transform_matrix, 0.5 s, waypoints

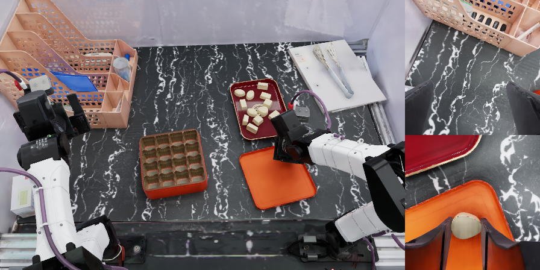R 275 -206 22, 56 -11 -82, -19 -98 0, 35. L 265 412 214, 77 33 -54, 40 -92 0, 91. Camera -222 25 929, 53 2 -85, 0 -100 -3
right matrix: 0.805 -0.187 0.563 0.275 -0.151 -0.982 -0.110 -0.206 0.574 0.004 -0.819 0.022; gripper: 0.035
left matrix: 0.499 0.398 0.770 0.265 0.219 -0.917 0.333 0.412 0.839 0.002 -0.544 0.214; gripper: 0.091

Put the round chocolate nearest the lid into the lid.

right matrix: 0.803 -0.185 0.566 0.275 -0.152 -0.983 -0.105 -0.205 0.576 -0.002 -0.818 0.021; gripper: 0.047
left matrix: 0.499 0.398 0.770 0.265 0.218 -0.917 0.333 0.412 0.839 0.002 -0.544 0.214; gripper: 0.092
